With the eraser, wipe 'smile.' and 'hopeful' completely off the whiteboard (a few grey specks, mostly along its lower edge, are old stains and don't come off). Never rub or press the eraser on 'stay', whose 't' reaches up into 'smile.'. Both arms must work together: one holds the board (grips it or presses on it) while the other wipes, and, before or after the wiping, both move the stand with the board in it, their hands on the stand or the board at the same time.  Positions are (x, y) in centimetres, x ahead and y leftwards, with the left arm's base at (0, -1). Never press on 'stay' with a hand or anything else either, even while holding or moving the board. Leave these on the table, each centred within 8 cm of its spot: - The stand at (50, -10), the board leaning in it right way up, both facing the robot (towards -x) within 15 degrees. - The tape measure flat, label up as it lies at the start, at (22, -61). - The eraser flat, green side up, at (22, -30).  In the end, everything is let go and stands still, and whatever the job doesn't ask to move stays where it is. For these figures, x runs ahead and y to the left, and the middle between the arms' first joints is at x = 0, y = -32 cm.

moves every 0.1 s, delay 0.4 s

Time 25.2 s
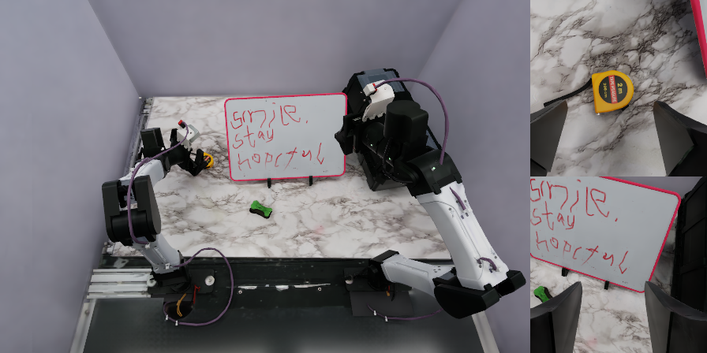C560 R554652366469540586594499534060 L441722395559550564573502431090

hold
hold
hold
hold
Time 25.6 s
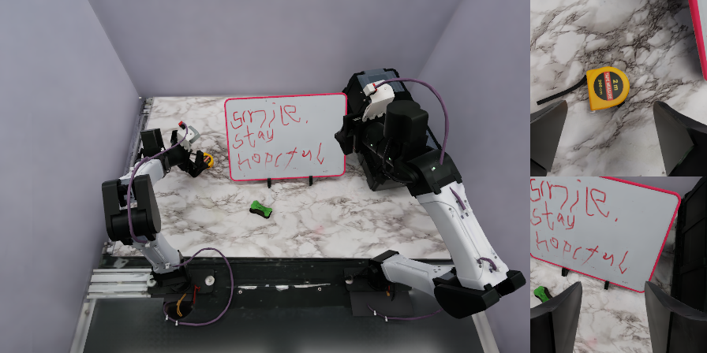C560 R554652366469540586594499534060 L441723394560551562572500430090

L502508505500492500493
L503515509500484500493
L505522513500480500490
L506528513500479500495
L502520513501483500500
L498515513502486500500
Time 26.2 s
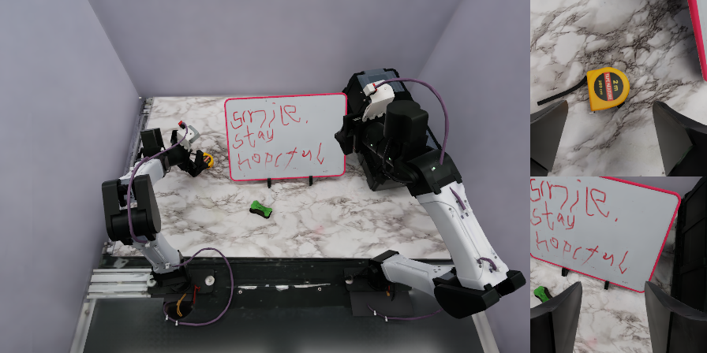C560 R554652366469540586594499534060 L441723395559550563573500431086

L497511513503489501500
L499511511502492501500
L499511506501493501500
L502509504501495500500
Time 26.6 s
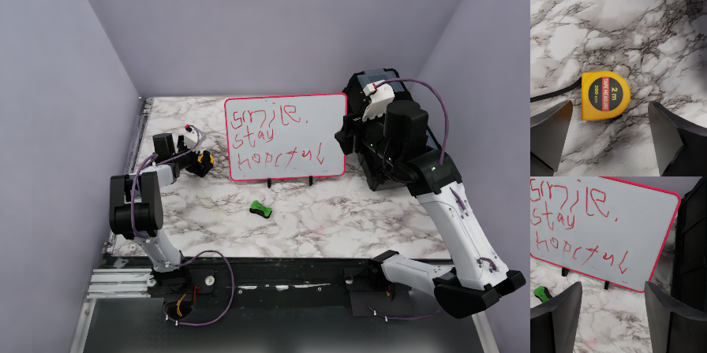C560 R554652366469540586594499534060 L444730397551552569581499441079

L502507505502496500500
L502509505502496500500
L503511505501496500500
L503510505501496501500
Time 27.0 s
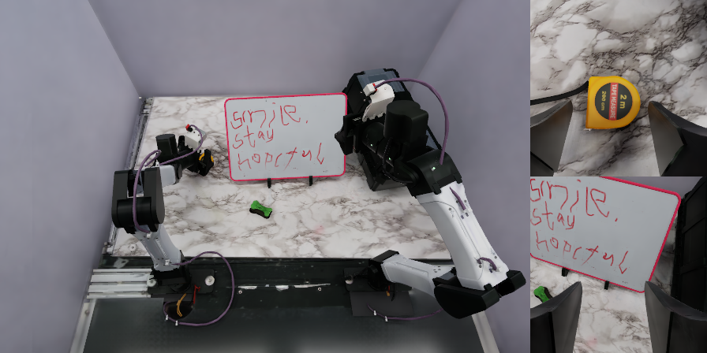C560 R554652366469540586594499534060 L444733400547552571584499445079

L502506504501496501500
L501503504502496501500
L500500503502496501500
L500499503502497500500
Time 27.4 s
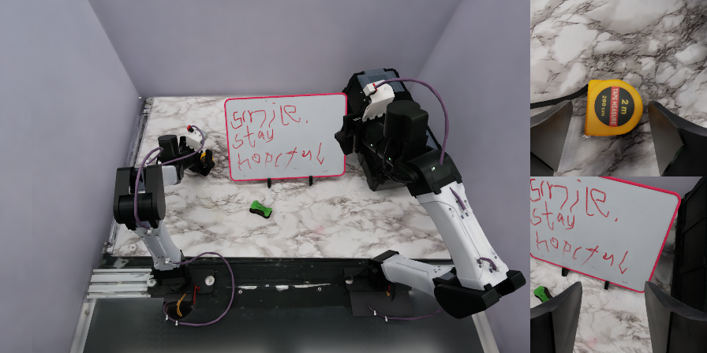C560 R554652366469540586594499534060 L444735401547551572584499446079

L500500502502497500500
L500500502502497500500
L500501501501497500500
L500503499
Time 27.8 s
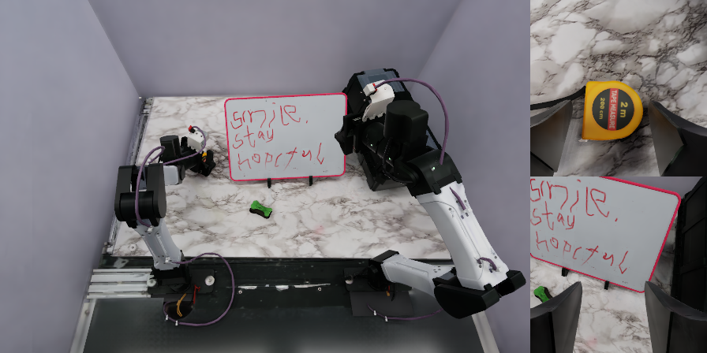C560 R554652366469540586594499534060 L445737401547552572584499446079

L500504497
L500503498
L500502498
hold
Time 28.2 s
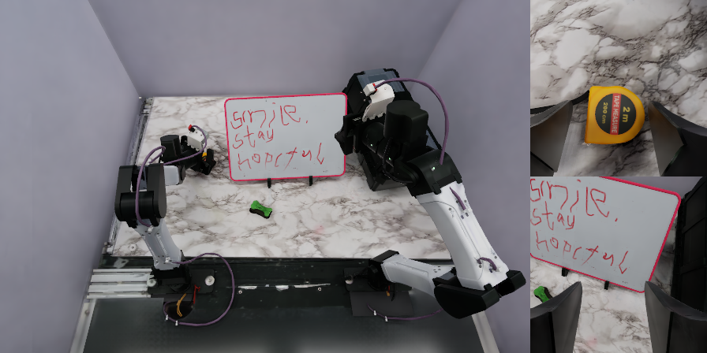C560 R554652366469540586594499534060 L445736403545550574585500447079

hold
hold
hold
L501502499
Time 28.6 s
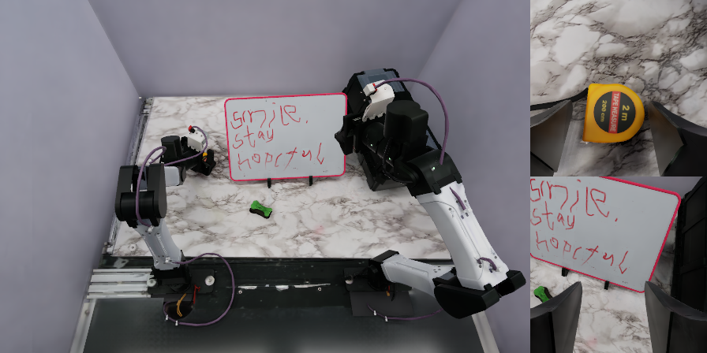C560 R554652366469540586594499534060 L445737402544551574586500449079

L503504498
L503504498500500500460
L502502499500500500460
L500500501501500500460
L499500502501500500460
L499500501501500500460
L499500501500500500460
L494484491
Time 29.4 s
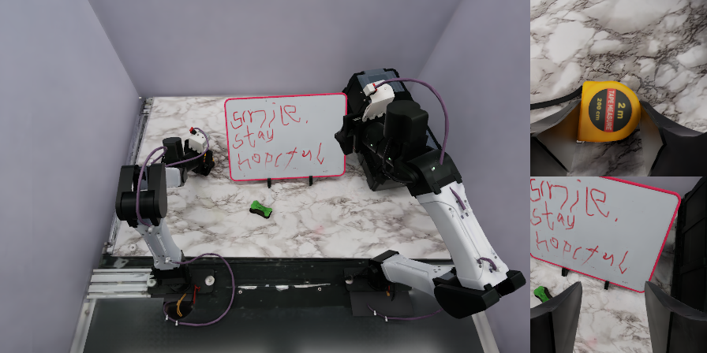C560 R554652366469540586594499534060 L446738401545551574586500448058

L489468482
L494453469500505500490
L498440461502510499490
L513437455504518499490
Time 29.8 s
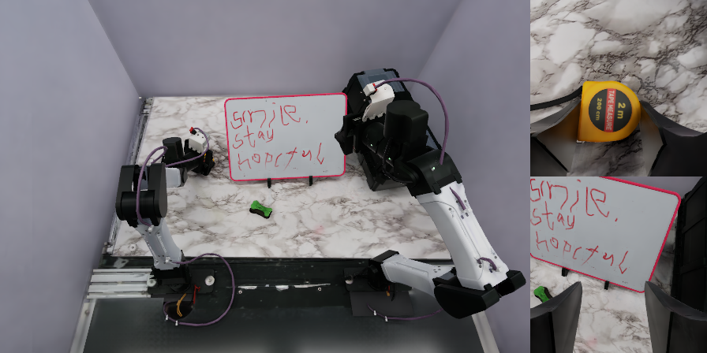C560 R554652366469540586594499534060 L446738401545551574586500448058

L525446447501524498490
L534464447498523498490
L537475450496521499490
L536481459497517499490
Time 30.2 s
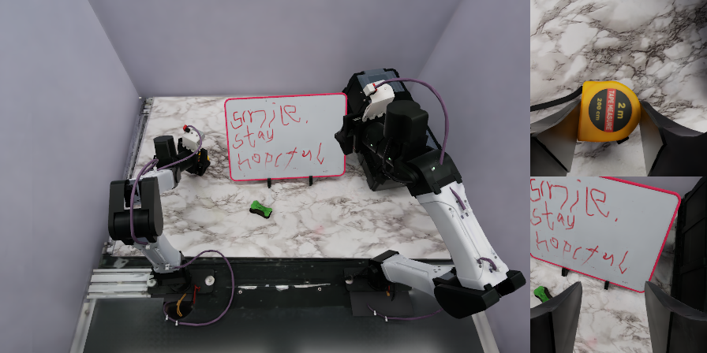C560 R554652366469540586594499534060 L443725395546549574585501447058

L541486463498514500490
L542487468499511501490
L541488472499508501490
L539489478499503502490
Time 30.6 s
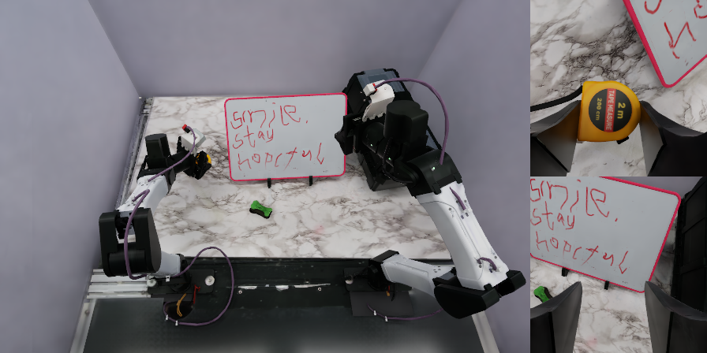C560 R554652366469540586594499534060 L449713385556547568576502435058

L537492482499499503490
L538495484499497504490
L524496490500496503490
L522494494501494503490
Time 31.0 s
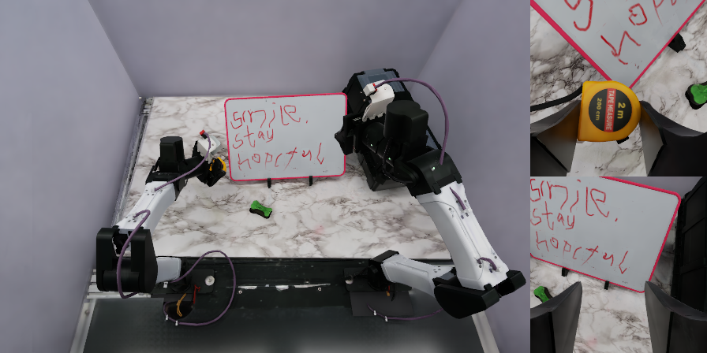C560 R554652366469540586594499534060 L463709375566548558565502424058

L523492496503493502490
L533489495504494503490
L528487497504496501490
L526487501504494501490
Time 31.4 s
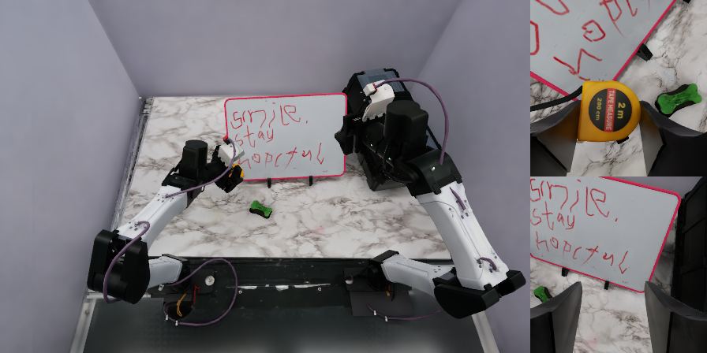C560 R554652366469540586594499534060 L478709369567551554561504421058

L528486505505493501490
L538484504506494501490
L533480505506496499490
L532477508507496497490
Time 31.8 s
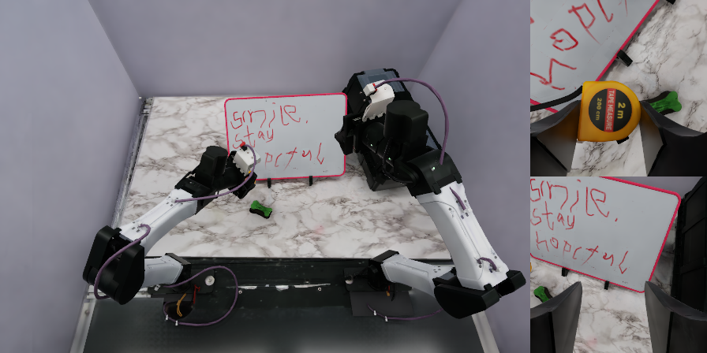C560 R554652366469540586594499534060 L488710364564555554561505421058

L533478508507496496490
L543479506506497497490
L537480504506498496490
L536480505505498496490
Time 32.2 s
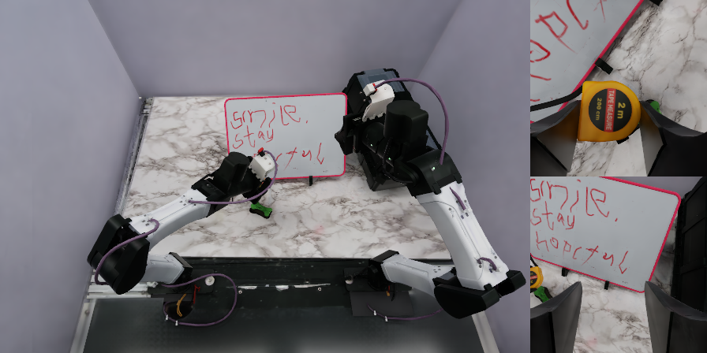C560 R554652366469540586594499534060 L498712360561558554561508421058

L536480505505498495490
L544481504505499495490
L538481503505500494490
L538483502504501494490
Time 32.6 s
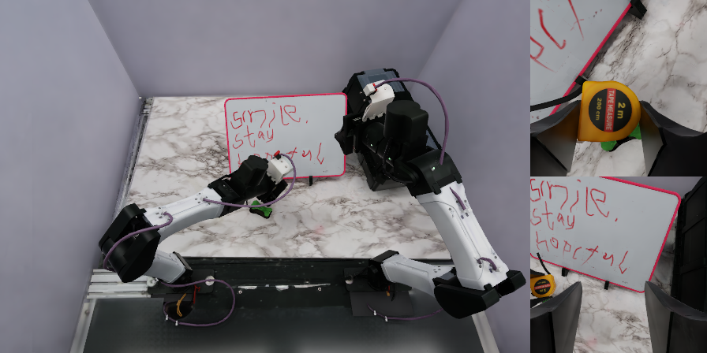C560 R554652366469540586594499534060 L508713358561559553560509420058

L539482503504501493490
L548482503504501493490
L540482503504501493490
L541483500504502493490
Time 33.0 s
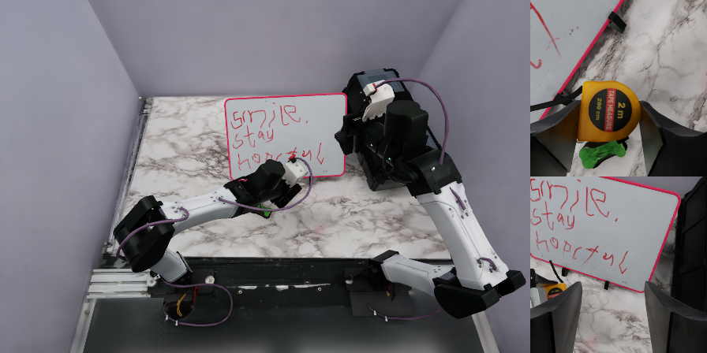C560 R554652366469540586594499534060 L518715355562559551558509419058

L541483502503502492490
L549482502503502492490
L540482502503502492490
L541483499503502493490
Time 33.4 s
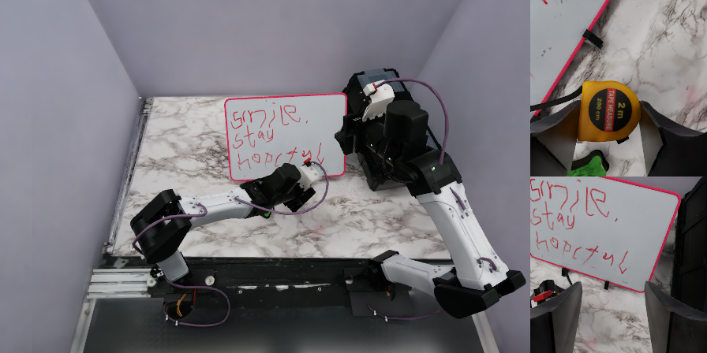C560 R554652366469540586594499534060 L529717353565559548555508417058

L542483499503502493490
L551482499503503492490
L541483499503503493490
L540486498502503493490
